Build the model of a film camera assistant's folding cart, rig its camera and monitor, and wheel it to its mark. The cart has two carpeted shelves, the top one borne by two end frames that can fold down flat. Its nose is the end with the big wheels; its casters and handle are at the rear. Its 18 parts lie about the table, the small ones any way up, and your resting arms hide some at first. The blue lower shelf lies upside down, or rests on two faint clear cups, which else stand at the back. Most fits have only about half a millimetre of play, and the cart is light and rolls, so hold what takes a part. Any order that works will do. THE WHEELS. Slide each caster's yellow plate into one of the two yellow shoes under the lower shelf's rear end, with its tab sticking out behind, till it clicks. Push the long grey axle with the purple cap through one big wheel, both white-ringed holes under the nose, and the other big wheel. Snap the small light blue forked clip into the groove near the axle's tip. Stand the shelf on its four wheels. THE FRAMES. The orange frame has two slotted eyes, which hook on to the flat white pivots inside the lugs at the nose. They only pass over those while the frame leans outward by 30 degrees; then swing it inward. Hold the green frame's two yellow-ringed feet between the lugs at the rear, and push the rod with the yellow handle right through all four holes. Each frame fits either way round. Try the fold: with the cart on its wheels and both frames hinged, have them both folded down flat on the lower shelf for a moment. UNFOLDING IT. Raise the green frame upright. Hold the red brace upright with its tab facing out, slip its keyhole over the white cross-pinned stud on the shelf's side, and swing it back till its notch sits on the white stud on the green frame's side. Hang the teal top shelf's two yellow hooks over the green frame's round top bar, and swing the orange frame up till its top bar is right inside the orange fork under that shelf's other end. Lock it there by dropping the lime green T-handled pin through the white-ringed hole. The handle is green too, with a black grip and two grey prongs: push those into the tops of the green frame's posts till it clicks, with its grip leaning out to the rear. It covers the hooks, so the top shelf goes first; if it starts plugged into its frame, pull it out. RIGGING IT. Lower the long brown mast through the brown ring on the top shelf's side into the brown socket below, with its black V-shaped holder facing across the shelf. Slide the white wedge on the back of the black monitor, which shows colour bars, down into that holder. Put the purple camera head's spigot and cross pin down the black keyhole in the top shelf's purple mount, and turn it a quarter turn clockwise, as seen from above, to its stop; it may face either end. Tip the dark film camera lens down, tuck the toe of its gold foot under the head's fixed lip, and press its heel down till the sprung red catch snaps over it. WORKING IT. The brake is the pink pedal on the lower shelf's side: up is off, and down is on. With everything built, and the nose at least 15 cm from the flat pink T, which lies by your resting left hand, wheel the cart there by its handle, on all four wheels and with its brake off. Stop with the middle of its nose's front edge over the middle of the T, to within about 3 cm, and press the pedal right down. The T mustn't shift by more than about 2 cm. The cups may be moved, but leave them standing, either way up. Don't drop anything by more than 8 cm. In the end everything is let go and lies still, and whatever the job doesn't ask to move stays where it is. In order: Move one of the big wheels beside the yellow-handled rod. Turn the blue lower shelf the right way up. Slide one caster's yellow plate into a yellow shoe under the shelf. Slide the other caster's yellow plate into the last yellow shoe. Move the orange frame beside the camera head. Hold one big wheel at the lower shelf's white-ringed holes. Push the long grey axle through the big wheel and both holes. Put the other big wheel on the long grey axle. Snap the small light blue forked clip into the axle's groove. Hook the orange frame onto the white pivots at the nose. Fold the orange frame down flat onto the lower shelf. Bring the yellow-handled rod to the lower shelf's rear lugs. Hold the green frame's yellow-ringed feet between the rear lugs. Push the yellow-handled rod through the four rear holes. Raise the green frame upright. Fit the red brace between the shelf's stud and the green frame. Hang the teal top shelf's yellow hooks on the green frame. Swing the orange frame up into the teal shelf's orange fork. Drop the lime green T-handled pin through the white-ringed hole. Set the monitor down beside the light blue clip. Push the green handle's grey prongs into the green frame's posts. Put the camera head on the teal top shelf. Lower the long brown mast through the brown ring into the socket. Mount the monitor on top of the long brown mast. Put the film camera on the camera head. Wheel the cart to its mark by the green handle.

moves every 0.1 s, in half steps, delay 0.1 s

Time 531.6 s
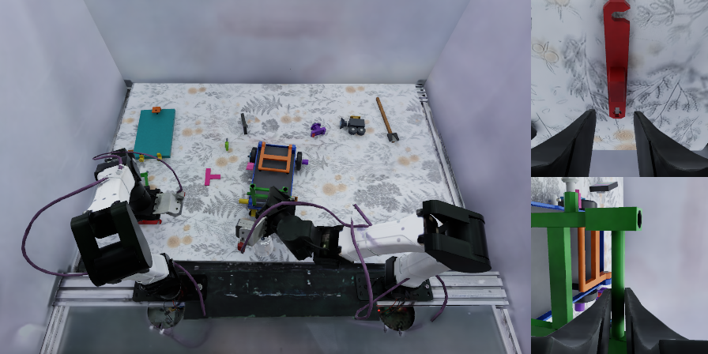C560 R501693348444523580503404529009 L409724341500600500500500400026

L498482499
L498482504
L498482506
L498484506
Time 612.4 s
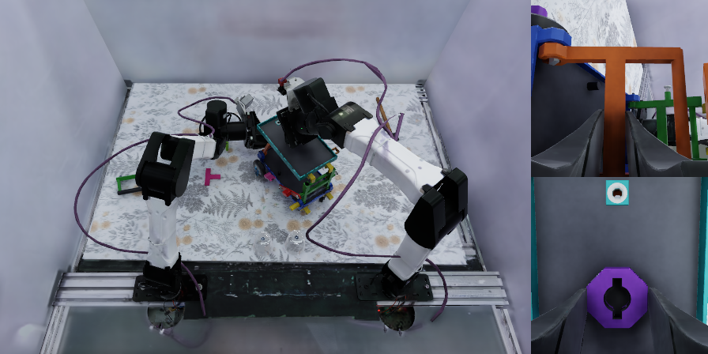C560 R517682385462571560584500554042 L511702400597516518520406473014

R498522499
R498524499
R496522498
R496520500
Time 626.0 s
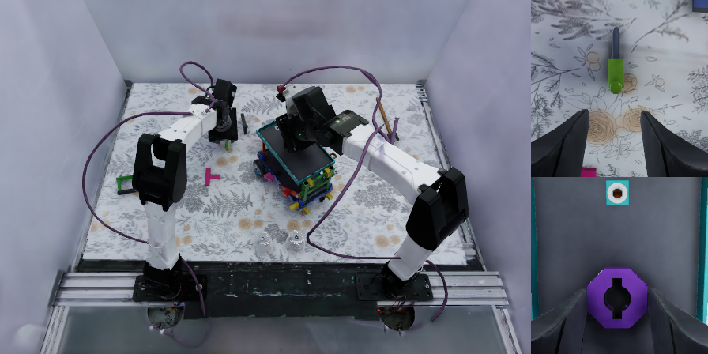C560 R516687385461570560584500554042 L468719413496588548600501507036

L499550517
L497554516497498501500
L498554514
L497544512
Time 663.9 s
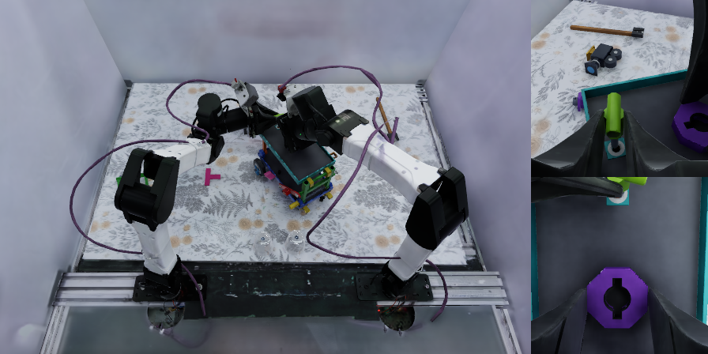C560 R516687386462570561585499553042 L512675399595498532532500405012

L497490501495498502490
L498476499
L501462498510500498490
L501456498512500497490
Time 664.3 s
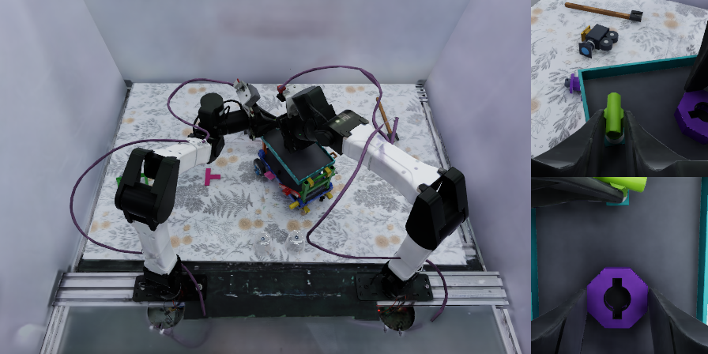C560 R516687386462570560584499554042 L511680399594503533533493406012

L501456498512502497490
L501458498512502497490
L501458498512502497490
L501458498512500497490
L501462498512500497490
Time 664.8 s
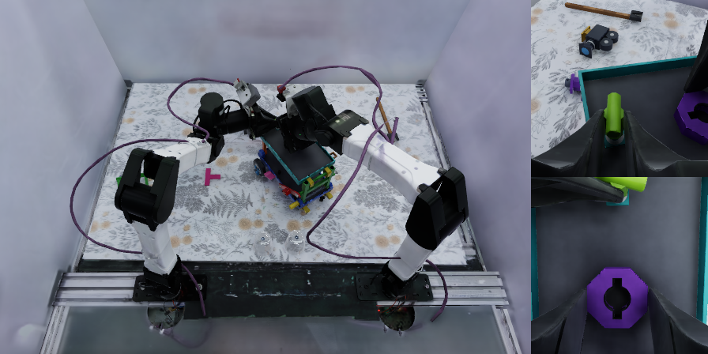C560 R516687386462570560584499554042 L511678399594503533533495406012

L500474500508500497490
L502492501
L501504503
L501508503
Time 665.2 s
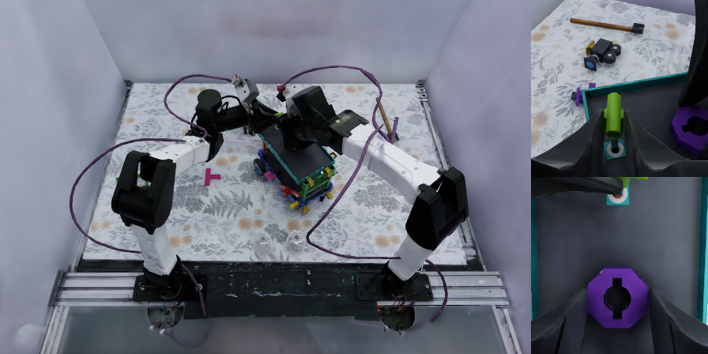C560 R516687385462570560584499554042 L511674399594500533533498406012

L502508501
L502508501
L502510501
L500512500
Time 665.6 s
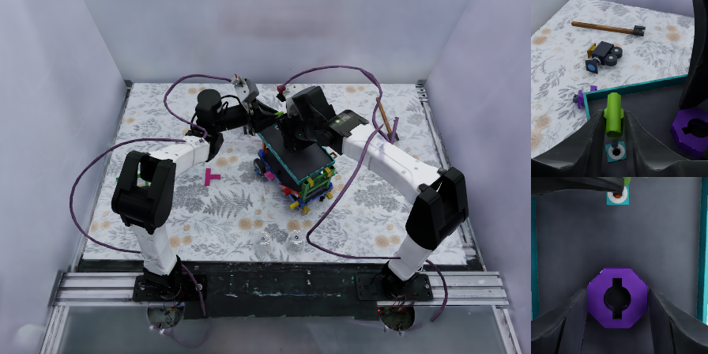C560 R516687385462570560584499554042 L511673399594499533533499406012

L500512500
L500512500
L500512500
L501514498
L502514496
L502512496
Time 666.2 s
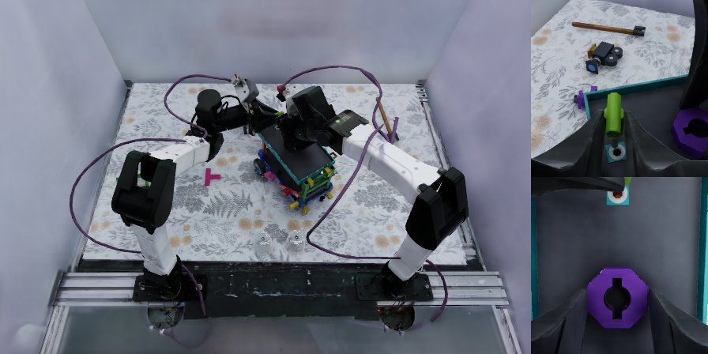C560 R516687385462570560584499554042 L511673399594499533533499406012

L502510496
L502510496
L502510496
L502510496
L501506498
hold
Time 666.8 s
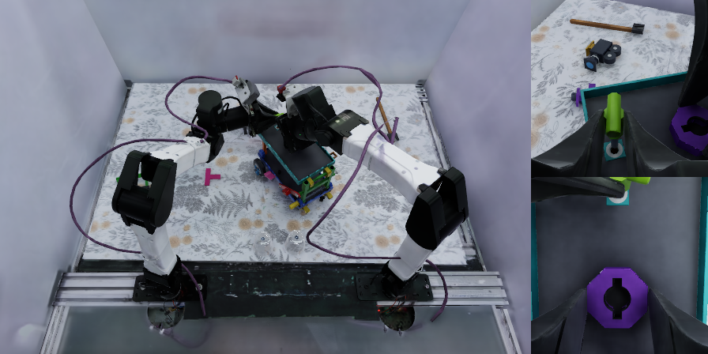C560 R516687385462570560584499554042 L512675398594500533533498406012

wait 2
L498496499
L497494501
L497494501
L497494501
L497494501
L497494501
L497494501
L497494501
L498494499
L498494499
L501496498
L501494498
L501494498
L500494500
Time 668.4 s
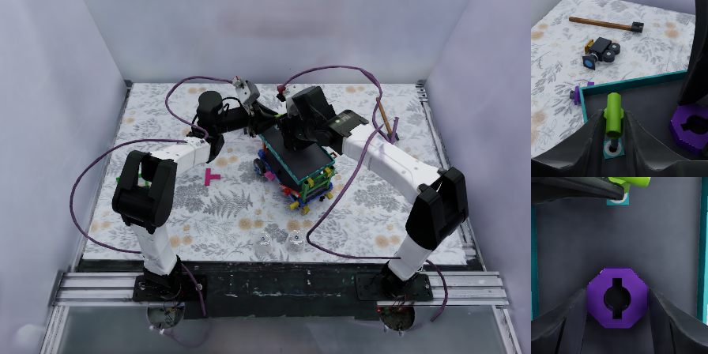C560 R516687385462570560584499554042 L512675398594501533533497406012

L500492500
L500492500
L499488502
L497486503
L497486501
L500488500
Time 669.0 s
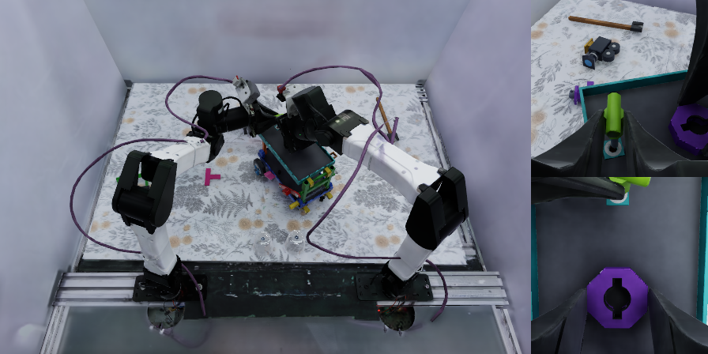C560 R516687385462570560584499554042 L512675399594501533533497406012

L498490499
L498490499
L498490499
L498488499
L498490499
L500490500
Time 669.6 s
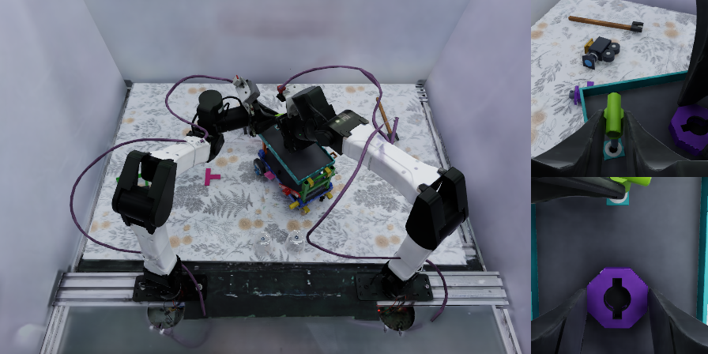C560 R516687385462570560584499554042 L512674399594501533533497406012

L500494500
hold
hold
hold
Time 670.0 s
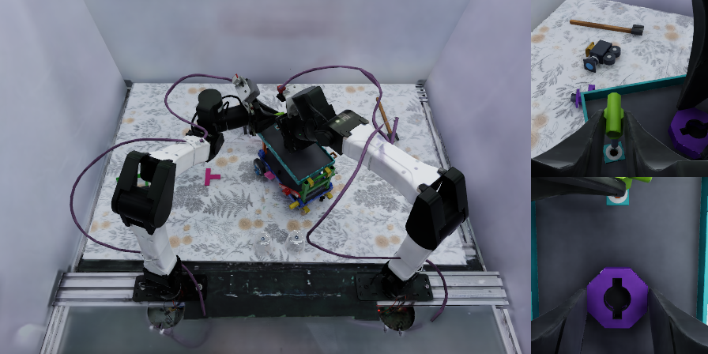C560 R516687385462570560584499554042 L512673399594500533533498406012

L498506499
L498512499
L498518499
L498522499
L497528501
L496536498
L496542498
L496550498
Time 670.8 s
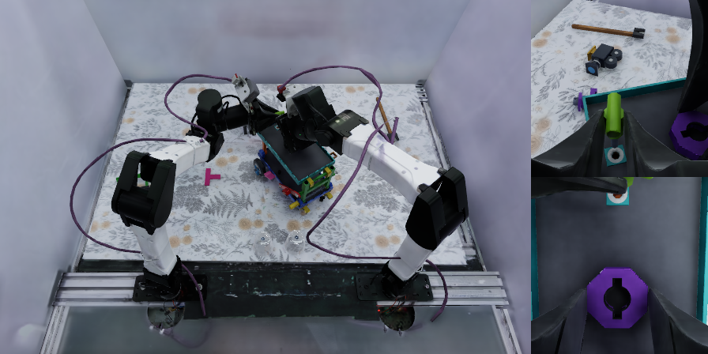C560 R516687385462570560584499554042 L512673398594499533533500406012

L496548500
L497546501
L497546501495500502490
L497546501492500503490
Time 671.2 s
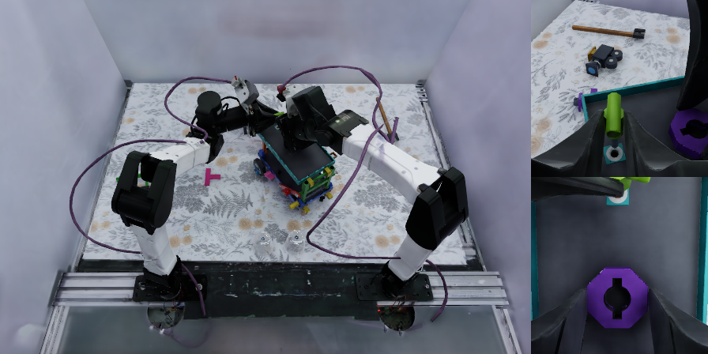C560 R516687385462570560584499554042 L512673398594498533533501406012

L497548501492500503490
L497548503492500503490
L497544503492500503490
L497528503
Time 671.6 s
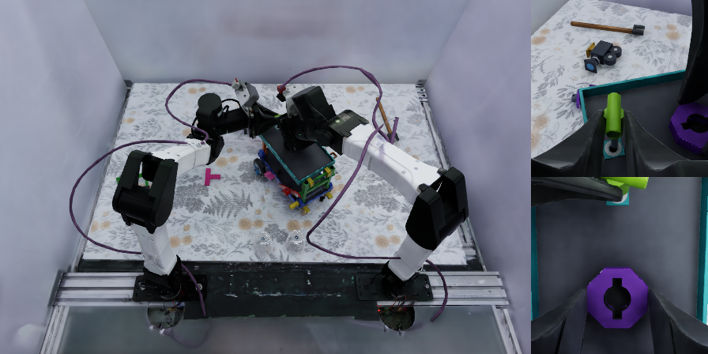C560 R516687385462570560584499554042 L511677398594499533533500406012

L500516500
L500504500
hold
hold
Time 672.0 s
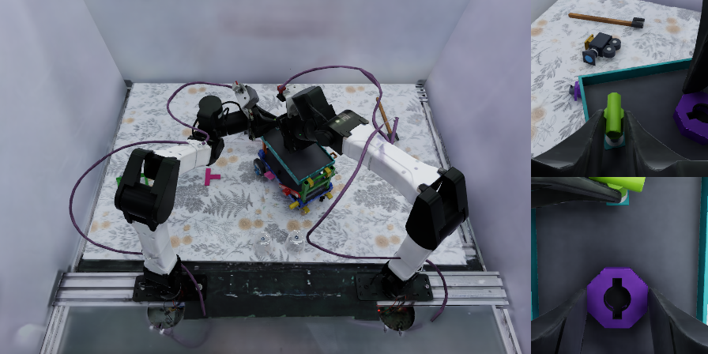C560 R516687385462570560584499554042 L511679398594500533533498406012

L500500500500500500514
L500500500500500500510
L500500500500500500509
hold
hold
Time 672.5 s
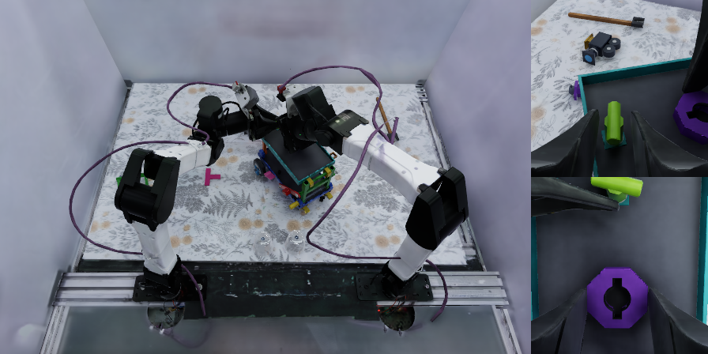C560 R516687385462570560584499554042 L511679398594500533533498406022

hold
L493494497
L485490495
L475486492
L472480490
L473472486
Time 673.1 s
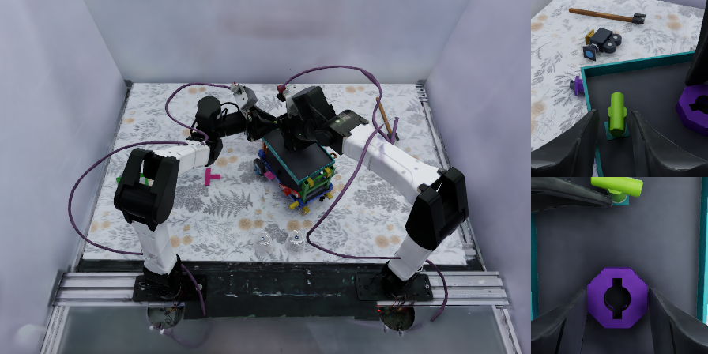C560 R516687385462570560584499554042 L509681399594501534534496406022

L483466484
L486464483505504498500
L485468485
L482472486
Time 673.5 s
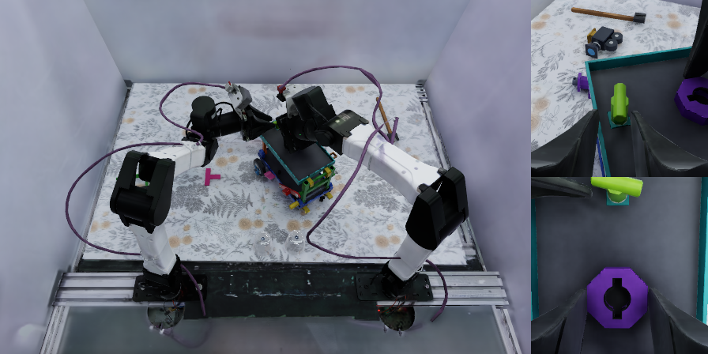C560 R516687385462570560584499554042 L506679398594501533533497406022

L480472485
L487472486
L490474487
L496476489
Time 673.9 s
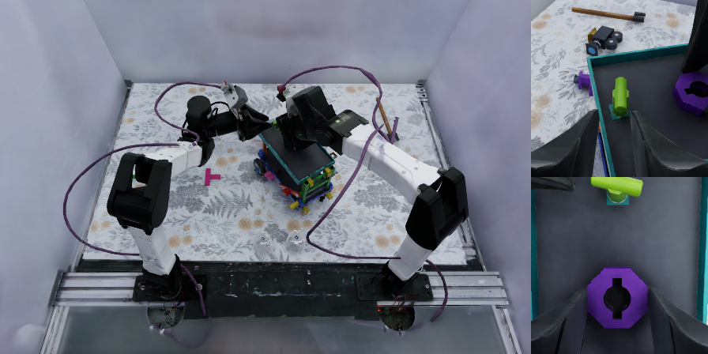C560 R516687385462570560584499554042 L504677397594500533533498406022

L496480489
L497480492
L497480492
L497480492
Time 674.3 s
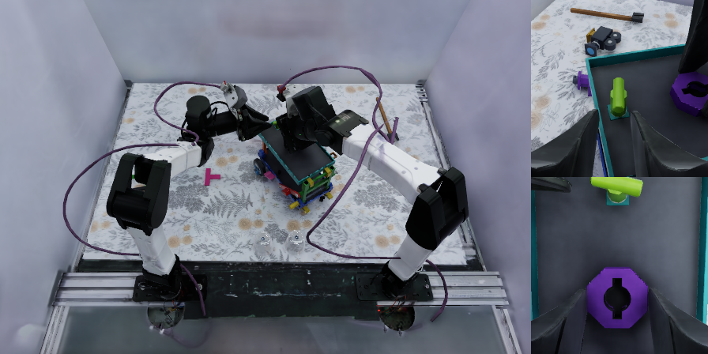C560 R516687385462570560584499554042 L504677397594500533533498406022

L498486495
L499494497
hold
L499506502
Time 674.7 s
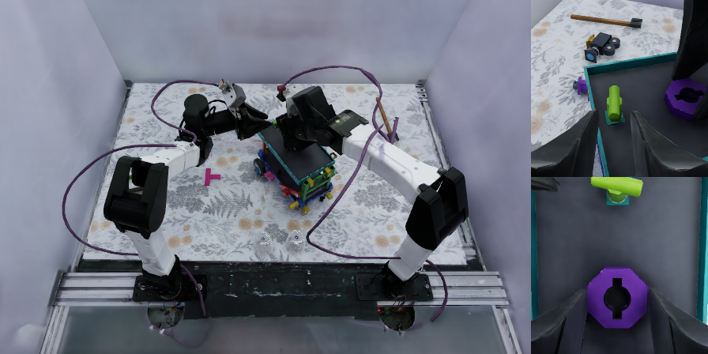C560 R516687385462570560584499554042 L504674396595499532532499405022

L499504502
hold
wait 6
L494492489499500502540
L486482477499498502540
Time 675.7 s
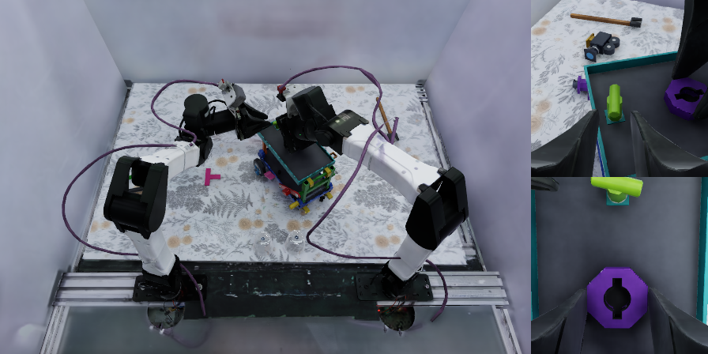C560 R516687385462570560584499554042 L504675396595500533533498405032

L475464457500500500540
L466440442504500500527
L466434442504500500523
L459434448503502503511
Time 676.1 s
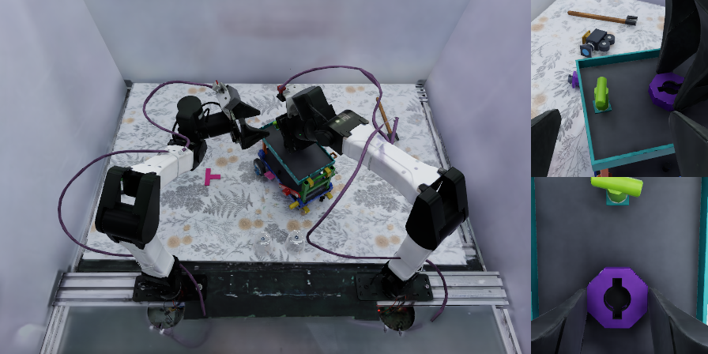C560 R516687385462570560584499554042 L499668389594499534534499406087

L453444452498504506500
L448456458494504508500
L442464488494508513500
L439466515497512518500
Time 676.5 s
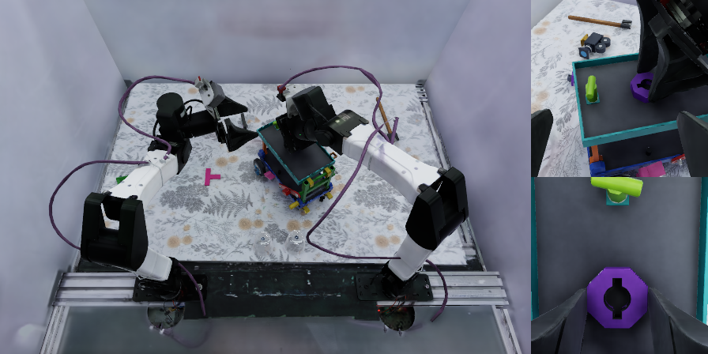C560 R516687385462570560584499554042 L491661383594502534534497406087

L438470538498516521500
L441496551495518522500
L448524554488520523500
L454538552486520522500
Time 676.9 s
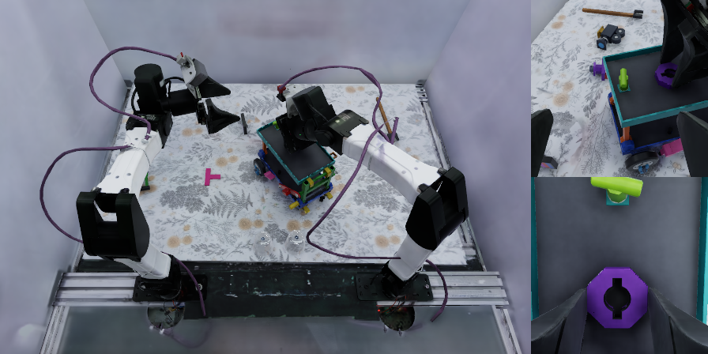C560 R516687385462570560584499554042 L480653394595511531531502405087

R502500501498496499490 L461548551487518520500
R504500502498490499490 L466556544488518517500
R506500502499486497490 L471560537489518515500
R507500505499476497490 L480570535492516509500
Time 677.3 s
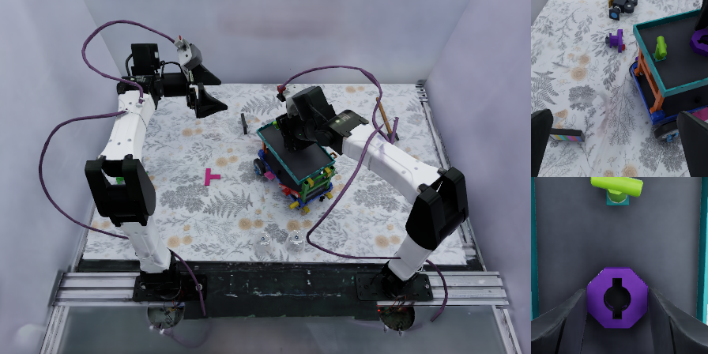C560 R516687385461570560584499555042 L473660406594522525526501403087

R507500505499468497490 L491576531492514508500
R508500506501462498490 L498578525494512504500
R509500508501458498490 L506574531499510502500
R509500510501456498490 L512576533502508501500
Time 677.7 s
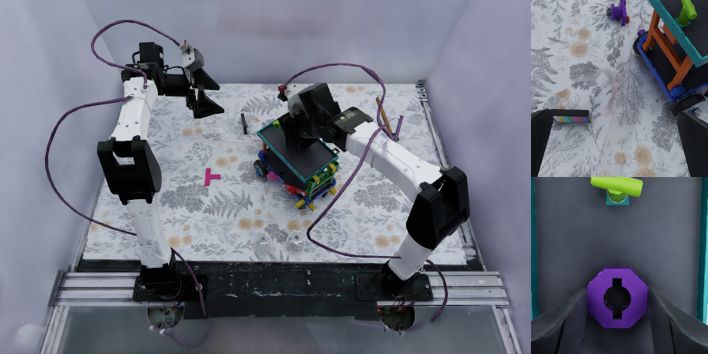C560 R518687386454570554576499565042 L471673412594527520522497402087

R508500512501456498490 L515576535504506500500
R505500513501456498490 L518582538507506499500
R505500513501456498490 L521592542507504499500
R508500512501456498490 L522594544506504501500
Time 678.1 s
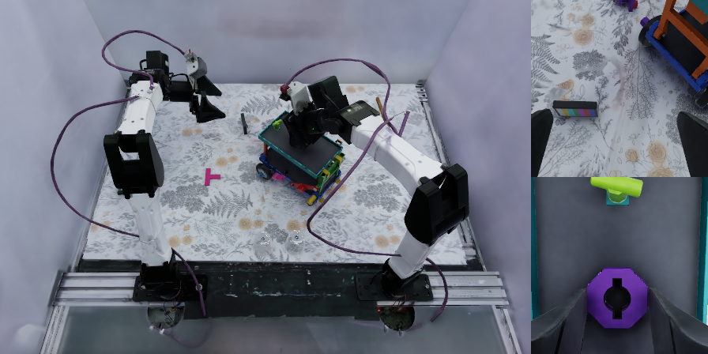C560 R519687388445571544562499578042 L471684417594527520522497402087

R508500512501454498490 L526594546504504500500
R506500511501454498490 L530590548504504500500
R506500511501456498490 L529592543
R503500508500468500490 L525566528
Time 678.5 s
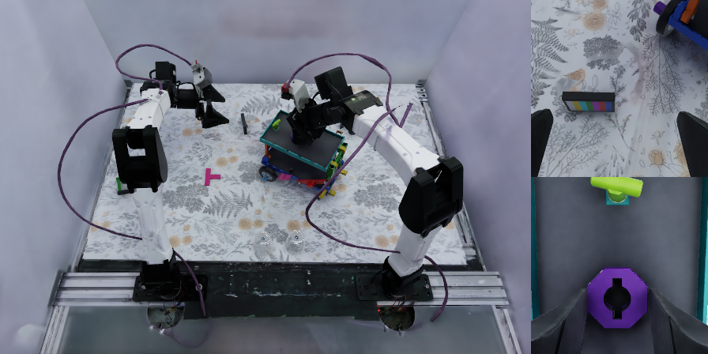C560 R520687390438571533546500589042 L472697424594527520521498402087

R504500506500470500490 L524560526
R504500506500472500490 L523552523
R503500508502472501490 L525552524
R504500506502474501490 L525554522
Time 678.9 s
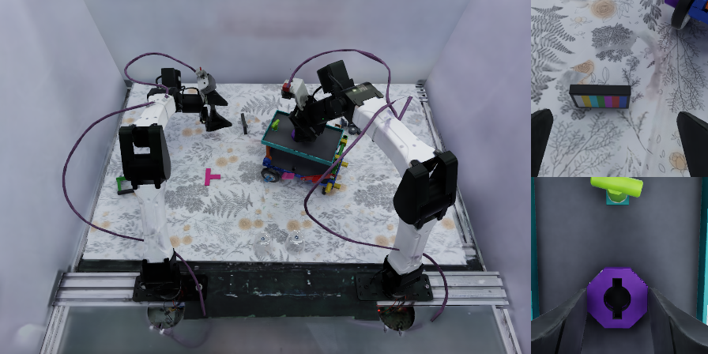C560 R521687391434571525535500594042 L473706427594527521522498402087

R505500504502478501490 L524544519
R502500505502482501490 L523524517504504500500
R500500504502484501490 L521514516506504501500
R500500504502486501490 L521510516507504499500
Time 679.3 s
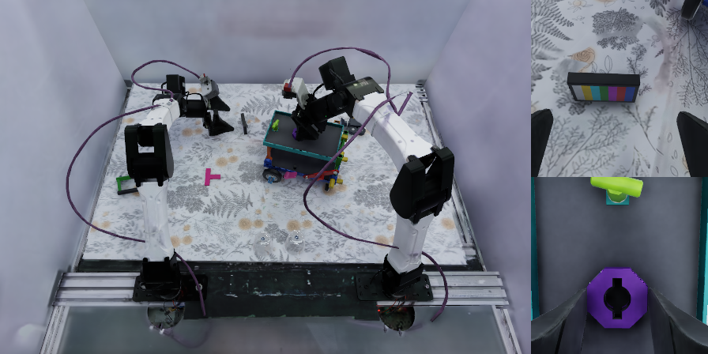C560 R521687391432571520528499596042 L474712429594527520522497402087

R500500504502486501490 L522512514504504500500
R501500507502488501490 L522518514
R501500507502488501490 L523520512
R501500507502488501490 L523516512
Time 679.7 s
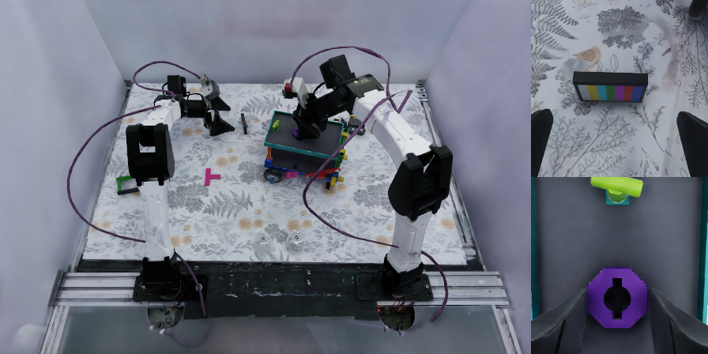C560 R522687392432571517524499597042 L474714430594527520522498402087

R500500504502490501490 L520510509
R500500504502492501490 L520504509504504500500
R500500504502494501490 L519500506504504500500
R500500504 L519500506504504500500
